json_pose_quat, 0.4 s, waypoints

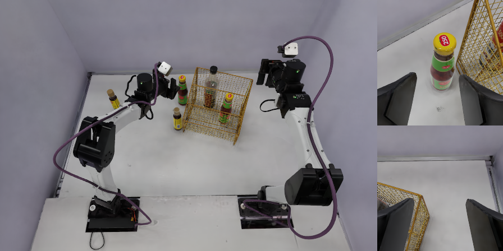R 437 -322 326, 96 -4 -28, -4 -100 1, 68. L 505 67 190, 77 -60 -22, -62 -79 2, 54. Camera -168 2 950, 51 -1 -86, -1 -100 0
{"right": {"position": [0.437, -0.322, 0.326], "rotation": [0.014, 0.800, -0.012, 0.599], "gripper": 0.068}, "left": {"position": [0.505, 0.067, 0.190], "rotation": [0.209, 0.740, -0.250, 0.588], "gripper": 0.054}}

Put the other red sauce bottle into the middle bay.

{"right": {"position": [0.436, -0.322, 0.325], "rotation": [0.015, 0.801, -0.013, 0.598]}, "left": {"position": [0.507, 0.064, 0.195], "rotation": [0.212, 0.733, -0.255, 0.594]}}
